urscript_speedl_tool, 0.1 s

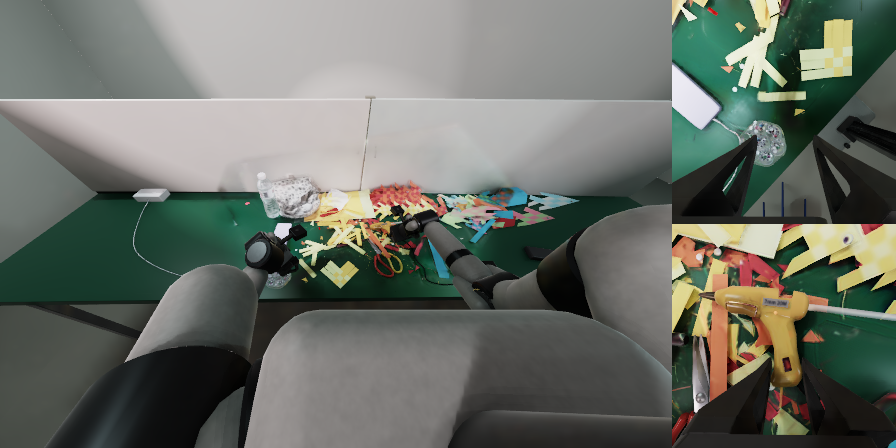R 260 639 538, -17 87 46, 94 1 34, 36. L -154 547 343, 26 94 22, 65 0 -76, 67. Base. Camera 658, 0 72 69, 100 0 0

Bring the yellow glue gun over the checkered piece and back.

speedl(in_tool([0.054, -0.004, -0.069, 0.00, 0.04, -0.02]), a=5) # right
rq_move(203) # right
speedl(in_tool([0.000, 0.000, 0.000, 0.00, 0.00, 0.00]), a=5) # left
rq_move(63) # left
set_base([0.000, 0.000, 0.00])
